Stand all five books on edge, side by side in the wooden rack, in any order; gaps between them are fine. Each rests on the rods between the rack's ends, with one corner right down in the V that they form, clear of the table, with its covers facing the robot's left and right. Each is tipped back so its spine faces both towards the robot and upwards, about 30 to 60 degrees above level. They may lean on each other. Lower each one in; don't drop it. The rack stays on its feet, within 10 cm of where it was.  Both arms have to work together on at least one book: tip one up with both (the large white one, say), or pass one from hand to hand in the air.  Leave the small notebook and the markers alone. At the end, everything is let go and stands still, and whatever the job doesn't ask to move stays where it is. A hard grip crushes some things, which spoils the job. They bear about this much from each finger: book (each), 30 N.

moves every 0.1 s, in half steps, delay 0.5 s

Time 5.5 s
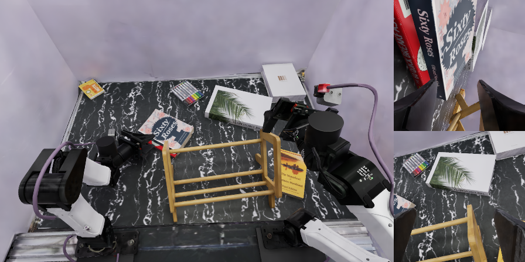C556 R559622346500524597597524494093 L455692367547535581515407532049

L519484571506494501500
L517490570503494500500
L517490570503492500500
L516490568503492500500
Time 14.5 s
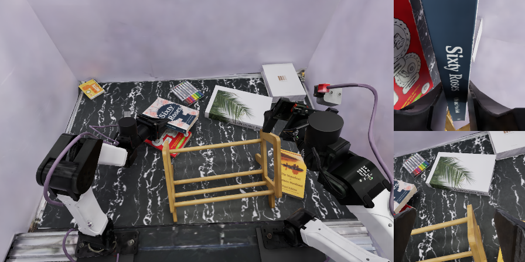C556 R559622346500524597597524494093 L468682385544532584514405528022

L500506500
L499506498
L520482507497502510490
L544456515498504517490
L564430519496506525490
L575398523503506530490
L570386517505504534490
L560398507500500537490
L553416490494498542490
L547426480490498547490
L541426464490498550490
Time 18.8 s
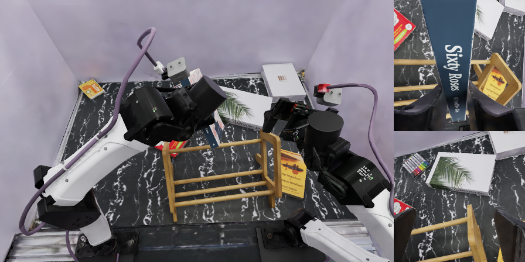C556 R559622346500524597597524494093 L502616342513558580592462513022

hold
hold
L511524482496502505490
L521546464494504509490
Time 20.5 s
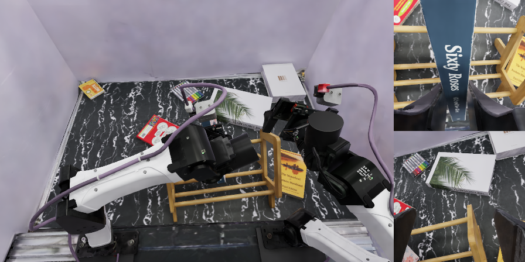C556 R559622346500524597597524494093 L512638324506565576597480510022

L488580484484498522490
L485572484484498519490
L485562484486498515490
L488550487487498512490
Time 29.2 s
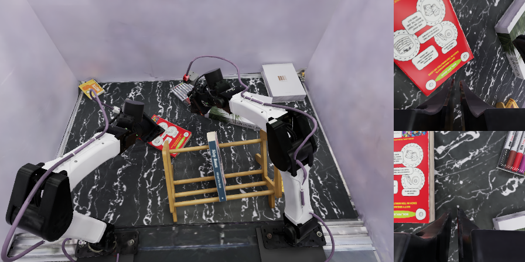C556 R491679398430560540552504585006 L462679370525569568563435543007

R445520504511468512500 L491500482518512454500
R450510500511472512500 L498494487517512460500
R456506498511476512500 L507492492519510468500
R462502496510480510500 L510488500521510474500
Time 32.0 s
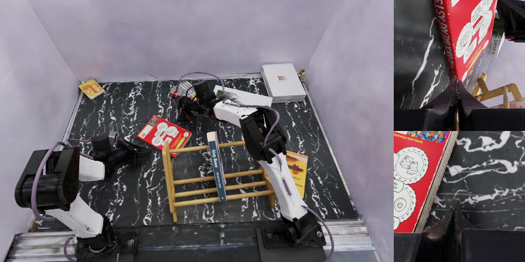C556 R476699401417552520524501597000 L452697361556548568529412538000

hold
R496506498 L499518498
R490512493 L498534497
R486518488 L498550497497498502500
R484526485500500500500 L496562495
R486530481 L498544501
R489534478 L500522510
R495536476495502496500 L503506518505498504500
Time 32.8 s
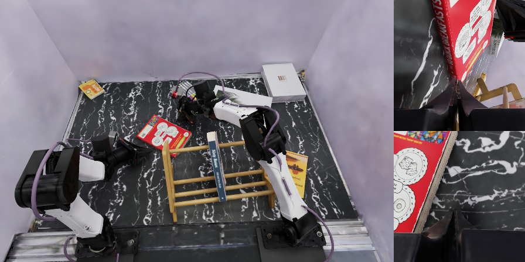C556 R476698401417551520524501597000 L452697361556547568529412538000

R498534477495504496500 L506504521
R496534475495504496500 L510504523
R495532474495506496500 L510502527
R496522478495506496500 L510500527
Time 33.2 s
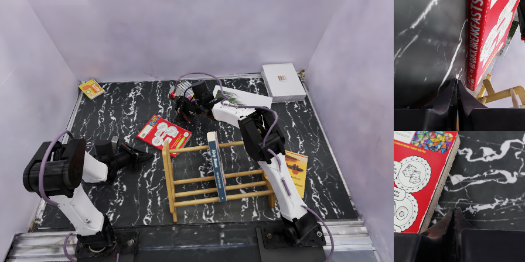C556 R473698400415549520522498598000 L452704360556549567528413541000

R496520481495506496500 L509502528
R500526480494506495500 L508506527
R502528479492506496500 L509506526
R504528479491506494500 L510506527
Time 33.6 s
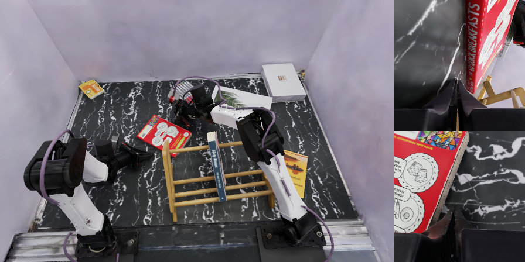C556 R472701398415550519521498598000 L452704361555549568529413540000

R506528478490506493500 L512504529
R509528478490506493500 L510506527
R509528478490506493500 L510506523
R509528478490506493500 L506508518
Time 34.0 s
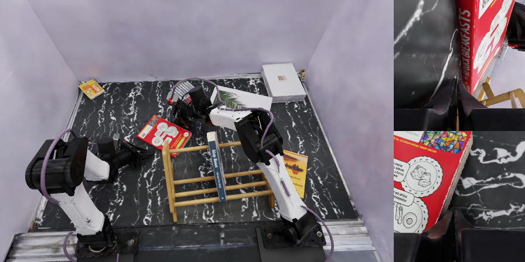C556 R471701398415548520521496598000 L453703363555549568529413539000

R509528478488506491500 L505510514
R509528478488504491500 L505508514
R509528478488504491500 L505508514
R510526480487502492500 L505506514
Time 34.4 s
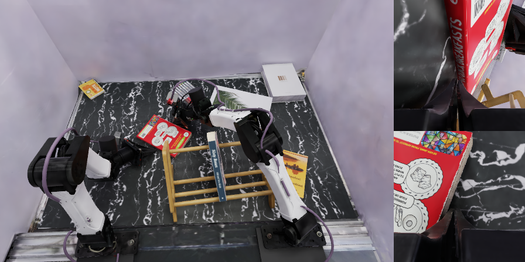C556 R470701398414547521521495598000 L454703365555548568529412539000

R510526480487500492500 L503506510
R508524484488500494500 L500504507
R508522484489498496500 L500502503
R506522485491498494500
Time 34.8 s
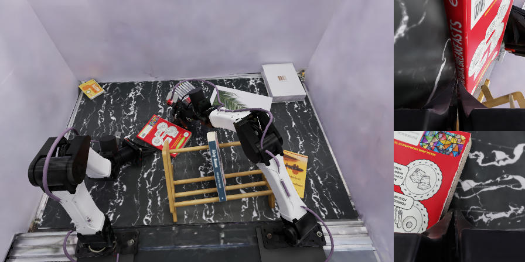C556 R470701398415547523523495597000 L454703365555549568529413539000

R508522487491498494500
R506522488492498496500
R506522488492498496500
R506520488492498496500
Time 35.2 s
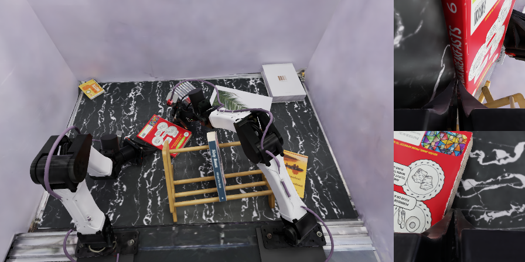C556 R470701397415548523524496597000 L454704367554549568529413539000

R504520489492498496500
R506522488492498496500
R506520491492498496500
R504522489492498496500
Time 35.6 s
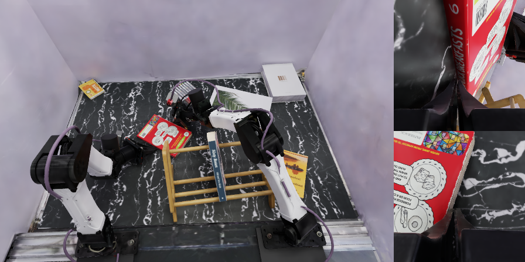C556 R470701397415548523524496597000 L454704367554550568529413540000

R506522491492498496500
R504520489492498496500
R506520491492498496500
R504522489492498496500
R504520489492498496500 L504500505
R506522491492498496500 L506500511
R506520491494498495500 L508500514
R506520491494498495500 L508500514
R504520489492498496500 L507500512
R503522488493498498500 L504500512
R503522488493498498500 L503500510
R503520488493498498500 L504500512
R503522488493498498500 L504500512
R503522488493498498500 L504500512
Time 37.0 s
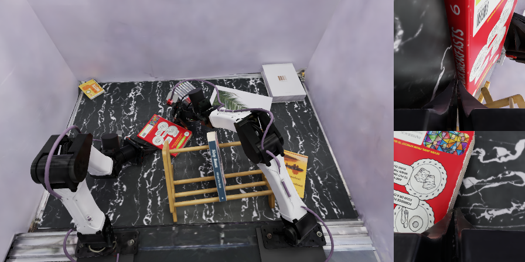C556 R471701397416548523525496597000 L455704367554550567529413541000

R503522488493498498500 L503500510
R502522486493496498500 L503500510
R502520486493496498500 L503500510
R503522488493496498500 L503500510
R503522488493498498500 L503500510
R502522486493496498500 L503500510
R503520488493496498500 L504480512
R503522488493496498500 L505462514
R503520488493496498500 L506452515504500499500
R502520486493496498500 L508442517509500498500
R503520488493496498500 L508434521516500495507
R503520488493496498500 L510430527521500492507
R502520486493496498500 L511424532528500487514
R502520486493496498500 L512416536535500484512
R500520487493496498500 L515404544543502480521
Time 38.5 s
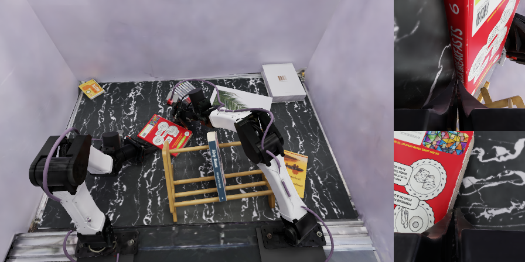C556 R471701397416549524525496597000 L455703367554553566529415544000

R498520484493496498500 L518394551550502477514
R496520481493494498500 L521388554553502478512
R489520476493492498500 L522390559552500479500
R487520472493492498500 L518404554545498484500
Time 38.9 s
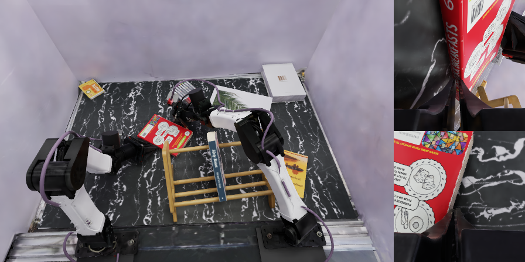C556 R471701398416549524526496597000 L456701367554553565527416546012

R486520471493490498500 L514416549536498488500
R486520471493490498500 L506424538528496494507
R486520471493490498500 L499430526520496497507
R487520472493492498500 L497442512516496498514
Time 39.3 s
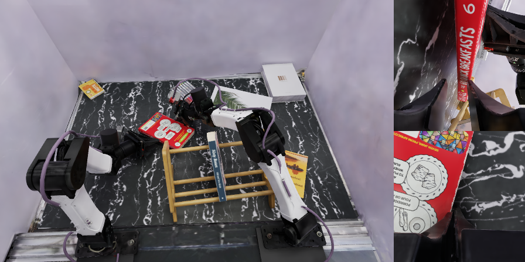C556 R473701400417549526528496596000 L458693370560539570519408535026

R486520471494492499500 L497440510514496499510
R488520474494492499500 L501446512510498500511
R489520476494492499500 L504456512505500504505
R489520478494494499500 L505482514496500511500
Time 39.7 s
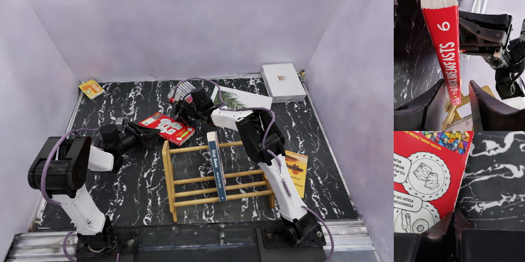C556 R473701400417549526528496596000 L460686375561530573515405527033

R489520478494494499500 L504506512489500518500
R489520478494494499500 L503526510484500522500
R489520478494494499500 L499536508484500525500
R489520478494494499500 L499540508482500526500
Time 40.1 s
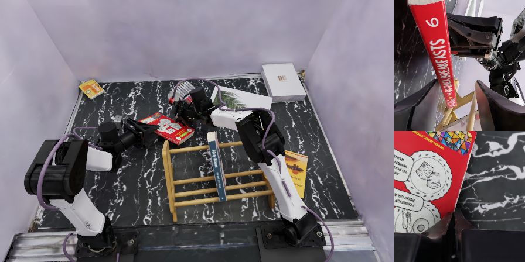C556 R473701399417549525527496596000 L460682375560530574515405526046

R490520480496494498500 L499542508481500524500
R490520480496494498500 L498532507487502520491
R490520480496494498500 L495524504494502512491
R491520482496494498500 L496514501499502508482
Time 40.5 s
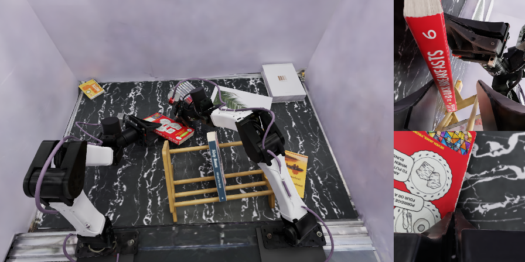C556 R473701399416549525527497596000 L461685377558541571521409535046

R491520482496494498500 L497502502504502505482
R491520482496494498500 L498496504506502505482
R491520482496494498500 L500492507508504504483
R491520482496494498500 L500492507507502502485
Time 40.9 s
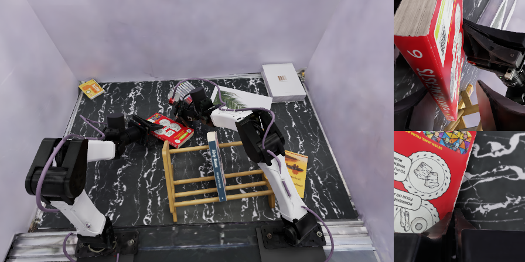C556 R473701398416549524526497596000 L461690378554552566528415544039

R491520482496494498500 L500492507507502502487
R491518482496494498500 L500498503505502504488
R491520482496494498500 L501498502505502504492
R491520482496494498500 L500498503505502504492
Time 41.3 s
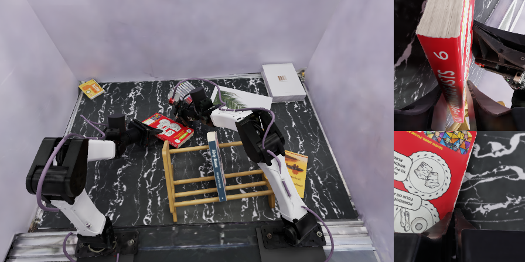C556 R473701398416549524526497596000 L461691377553554566530416545019

R491520482496494498500 L486478505505502504492
R491520482496494498500 L473458508505502504490
R491520482496494498500 L460430510505502504490
R491520482496494498500 L448402511506502501490
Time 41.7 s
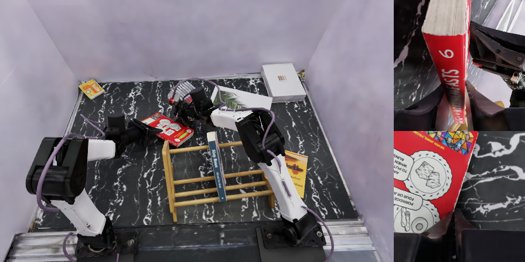C556 R473701398416549524526497596000 L461690378553553566529415544017

R492520483496496498500 L458412507
R493520488 L479428498505502494490
R496520491 L502454489503506490490
R496520491 L510468487500506490490
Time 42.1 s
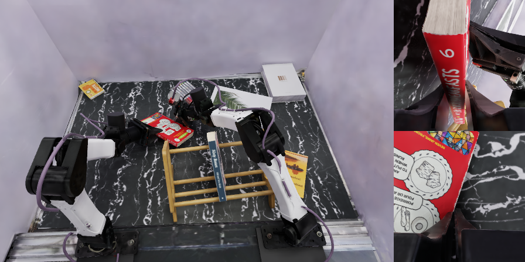C556 R472701398416549524526497597000 L460689378553554565532416544017

R496518491 L510466490502506489490
R496520491 L511462494503506488490
R496520491 L509462496504504489490
R496520491 L506464501506502491490
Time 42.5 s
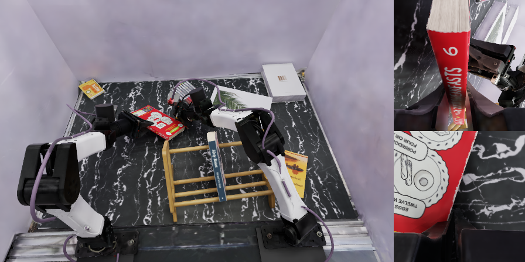C556 R472701397416549522525498597000 L453682381549555567535417543017

R496520491 L501474504504500492490
R496520491 L499488506
R496520491 L499496506
R496520491 L499498506
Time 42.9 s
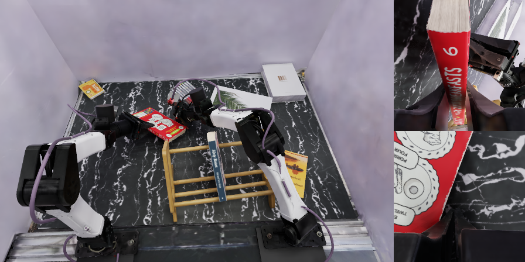C556 R472701397416549522525498597000 L454681379552555565534417543017

R496520491 L500498507
R496520491 L500498507
R496520491 L500498507
R496520491 L500496507
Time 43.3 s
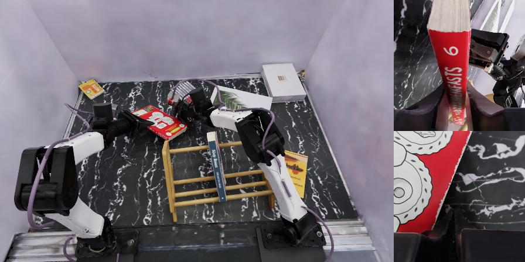C556 R472701397416549522525498597000 L454678379554553566532415542017

R496520491 L500498507
R496520491 L499498506
R496518491 L499498506
R496520491 L499498506
R504502502 L514478515504496509490
R510486513 L528458527504496519490
R518452524 L541438532506494528490
R524420535 L548422534509492536490
R529402538509498498500 L544422525514492535490
R528384541520498503500 L532426519514490532490
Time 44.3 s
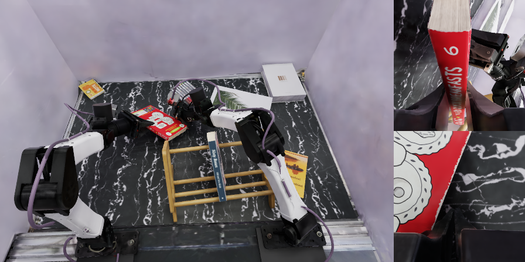C556 R472701397416549522525498597000 L454679379554553565532415543017

R530368547530498507500 L521428512516490531490
R513366548535498514500 L506438511515490524490
R500366553540498517500 L492448513519490518490
R489370556542496519500 L482458513516488515490
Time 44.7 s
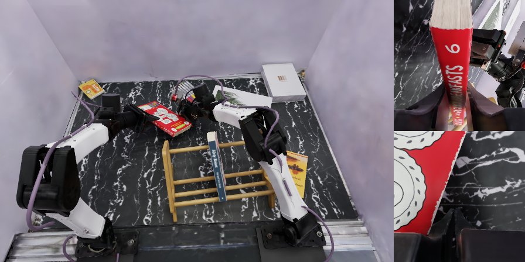C556 R480701398421558519528507596000 L462672382548560563541420545017

R508368561545500516514 L487456510516488521490
R535360569550502513506 L499446508516490525490
R531358572551504514506 L496446508515490524490
R516360568549500516500 L490454507517490520490
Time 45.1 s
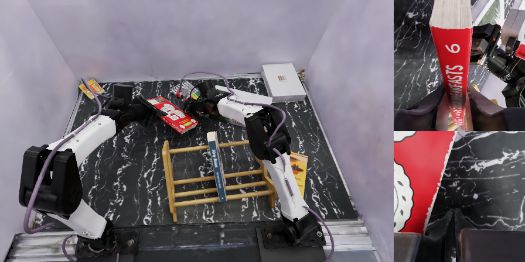C556 R486699397424563517529510595000 L469667382545563563547423543017

R496370568550500517500 L478476501510490517490
R516374571551502514500 L485478494507490522490
R520374573551502514500 L488480494507492522490
R517374572551502514500 L486480495507492522490
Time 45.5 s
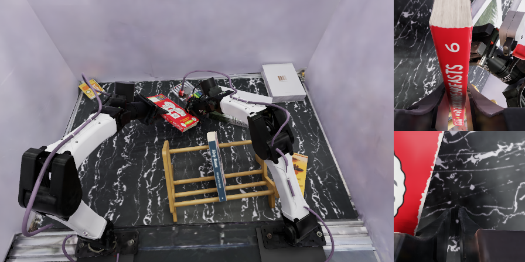C556 R491697397426565517531510595004 L471662383542563565549424542017

R504370575552502516500 L485486496507494520490
R527368580557504512500 L487478490507492522490
R527372580554504512500 L486484488505494524490
R522372579555504514500 L486486488506494521490
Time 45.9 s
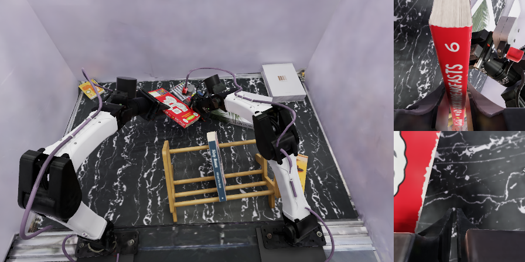C556 R493695397426565518531508595003 L471659383540563567550424541017

R509372581554504515500 L480490490506494518490
R500378580552504516500 L476498488503494518490
R500380580552504516500 L476502488502494519490
R500378580552504516500 L476500488503494518490
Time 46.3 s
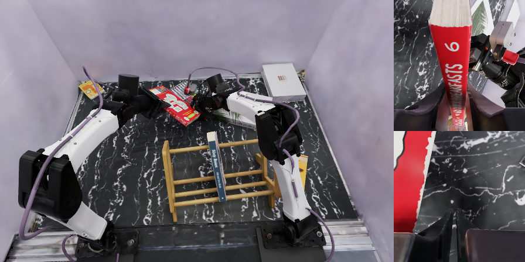C556 R496694397427566519531507595003 L473657384538562568552425540017

R527374585556506511500 L488488481502496523490
R552380586556510508500 L503482478501498524490
R548406574548510507500 L509488478498500521490
R558436561541510502506 L512488479496500521490
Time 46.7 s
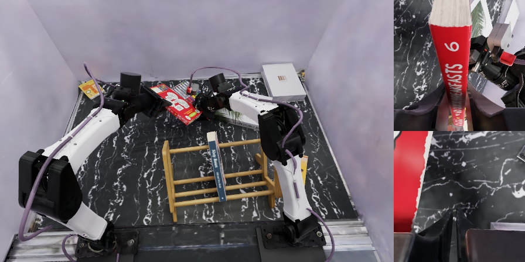C556 R497693397427566520531505595003 L473655384537562570552424539017

R561462552536510495506 L508492477495500524490
R574470549537512492505 L510486473495498526490
R560464550535510496500 L508492477497500522490
R565456554539510496500 L505496474495500524490
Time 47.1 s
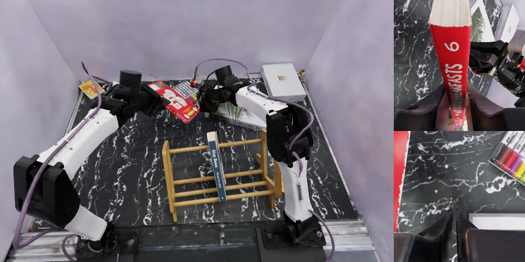C556 R504679404427561532534491594003 L474650383532560573557426536017

R565454556541510494500 L501498472494498525490
R577462552541512492500 L504490469495498526490
R561462552537510492500 L504492475497500522490
R565464554538510491500 L502496473495500524490
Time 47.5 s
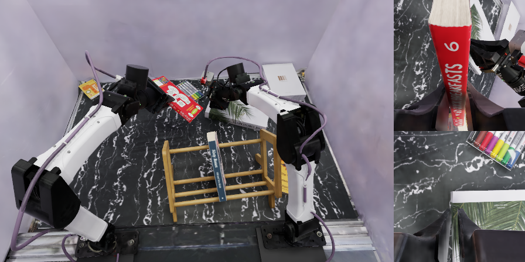C556 R516680405433563538537484591007 L478644380530561574562429534017

R568466554540510490500 L496502471495498526490
R580472550540510487500 L498496467494498529490
R568470551537510490500 L500502473496498525490
R571468554539510488506 L496502471495498526490
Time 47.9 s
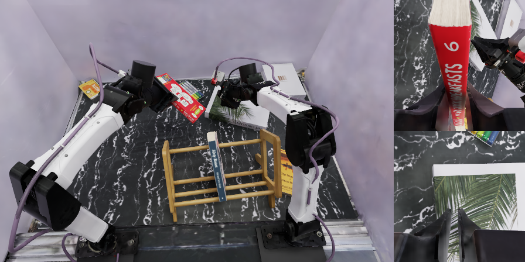C556 R527678407438564546540475588007 L482638376527561574566432532017

R571470551540510487506 L493506470494498529490
R582476549541510484505 L494500465496498531490
R570472550538510487500 L494506475495498526490
R571470554539510486500 L491512474494498529490
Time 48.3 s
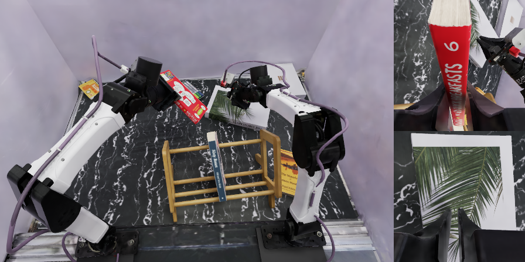C556 R539679408445565553542467585007 L484632372524561575571436529017

R572472553541508484500 L488516474494498532490
R584478549541510482500 L490510467495498534490
R572474549538510484500 L494516475496500531490
R574472552540510483506 L492520476494500532490
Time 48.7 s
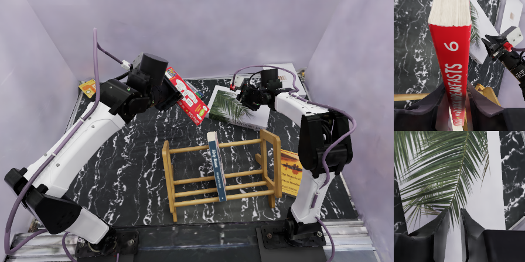C556 R550681409452565559543459580013 L486626367522560577575439527017

R574472552540508480506 L488524477494498535490
R588478551540510477500 L488518471496498538490
R576476548537510482500 L493524478495498534490
R578478551537510480500 L490526477495498536490
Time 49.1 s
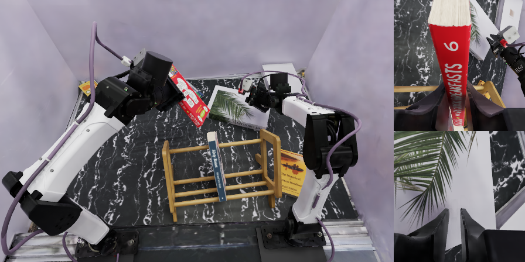C556 R562684410460565564542451576013 L488621362521560578578442524017

R576484551537508480500 L486530478494498539490
R587494549536508475500 L487524472497498542490
R576498545533508480500 L489528478496498538490
R579508545530508477506 L486528478496498538490
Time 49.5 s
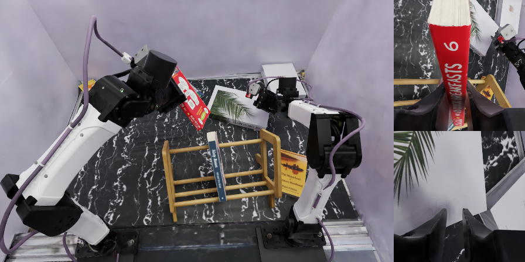C556 R573687411468564570540443571018 L489616356519558579582446520017

R576520545530508477506 L483530478497498540490
R582528543529508476505 L485530474500498543490
R574522542527508480500 L488532477498500541490
R567514542527508480500 L486542485498496537490
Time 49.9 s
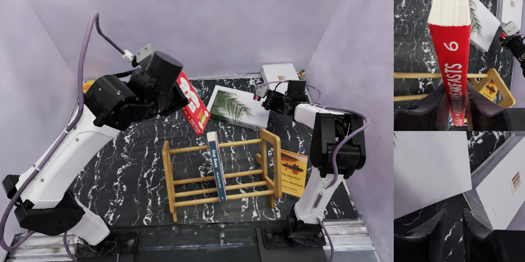C556 R584687413476560576537433565018 L490612351518558580586451516017

R555506544527506482500 L486552495496494535490
R548506541527506482500 L488558497497492532490
R546508535524506485500 L492558496496494531490
R542506533522506486500 L489560498496492531490
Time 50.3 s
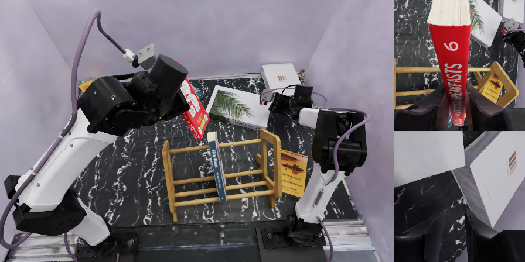C556 R594693414483559579533428561024 L491609345517557580589456512017

R536502531522504489500 L486554501496492528490
R531500532522504489500 L484552502498490527490
R530500530521504492500 L483552500498490527490
R529502528520504490500 L483548500496490525490
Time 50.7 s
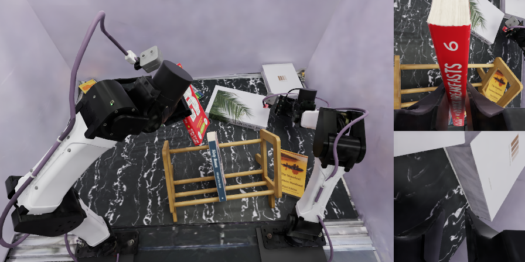C556 R600695416488557581529424558024 L491610342516557581591459511017

R530502527518504491500 L483546500498492524490
R526500525520504493500 L480542503498490524490
R522496526518504494500 L478542504498490524490
R516492525519504496500 L479538506498490521490
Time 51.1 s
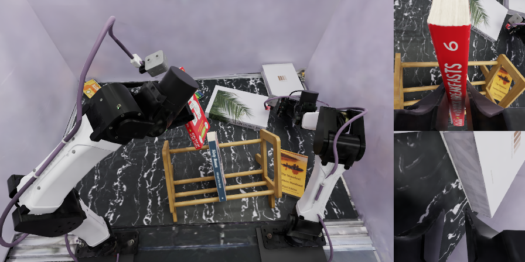C556 R603697417491556583526421556024 L492612341515558580592462510017

R514492525516504495500 L478540507498490521490
R514492525516504495500 L478540507497490522490
R512494523516502495500 L478538507498490524490
R511492522515502496500 L482532506498492521490
